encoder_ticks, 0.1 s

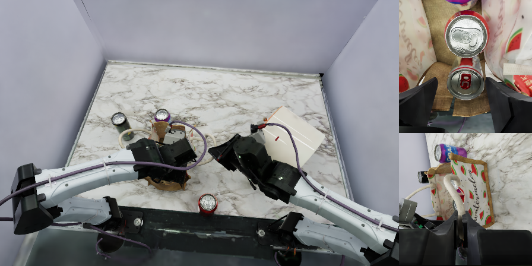R joints 55 61 44 -15 18 74, 217 -29 201, 70 49 -52, -13 -63 -77, 9. L joints -59 75 60 -61 -20 -49, 152 119 132, 41 -2 -91, -13 -99 -4, 75. Camera -83 5 855, 48 2 -88, 8 -100 2
2678,2744,2552,1875,2252,2895,9,1374,2897,2728,1350,1818,1488,75

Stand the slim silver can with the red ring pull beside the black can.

2678,2744,2552,1875,2252,2895,6,1371,2893,2728,1363,1821,1484,34
